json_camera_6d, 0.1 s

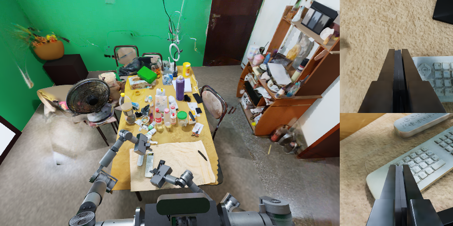R -140 444 1205, -71 2 71, 57 -58 59, 0. L -156 303 1309, 59 53 61, -3 77 -64, 0. Camera 1266, -2 -66 -75
{"right": {"position": [-0.140, 0.444, 1.205], "rotation": [-0.424, -0.813, -0.398, 0.566, -0.581, 0.585], "gripper": 0.000}, "left": {"position": [-0.156, 0.303, 1.309], "rotation": [0.809, -0.358, -0.465, -0.029, 0.767, -0.641], "gripper": 0.000}}

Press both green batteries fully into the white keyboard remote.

{"right": {"position": [-0.161, 0.448, 1.201], "rotation": [-0.486, -0.763, -0.427, 0.521, -0.645, 0.559], "gripper": 0.000}, "left": {"position": [-0.156, 0.305, 1.310], "rotation": [0.810, -0.359, -0.464, -0.029, 0.766, -0.643], "gripper": 0.000}}
